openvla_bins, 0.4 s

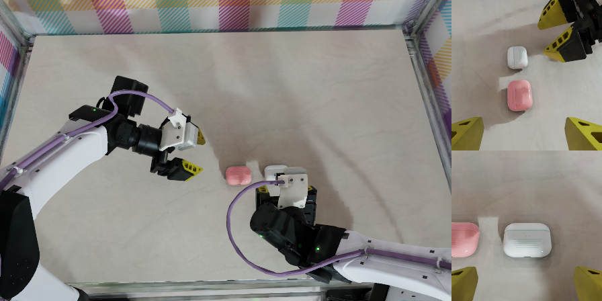R 125 86 780, -3 -51 86, 100 -5 1, 70. L -57 10 737, 86 27 43, -6 90 -44, 59. Camera 812, -1 -42 -91

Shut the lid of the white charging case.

128 130 118 128 128 128 189 128 128 128 128 128 128 164
